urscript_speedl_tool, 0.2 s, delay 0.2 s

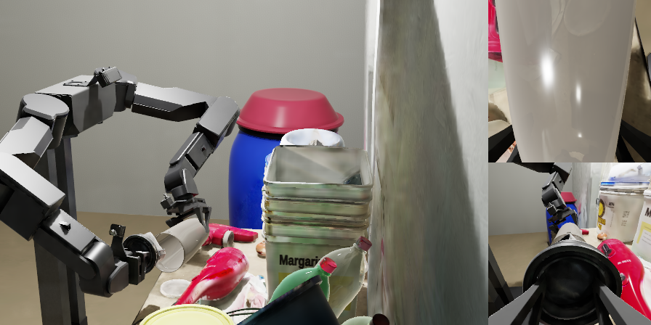R -254 708 1437, 34 8 94, 94 0 -34, 51. L -143 795 1750, 30 77 -56, -81 51 27, 79. Camera 882, 0 31 95, 100 0 0

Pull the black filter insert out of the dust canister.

speedl(in_tool([0.000, 0.000, 0.000, 0.00, 0.00, 0.00]), a=5) # right
rq_move(20) # right
speedl(in_tool([-0.014, 0.010, 0.025, 0.03, -0.01, -0.02]), a=5) # left
rq_move(159) # left
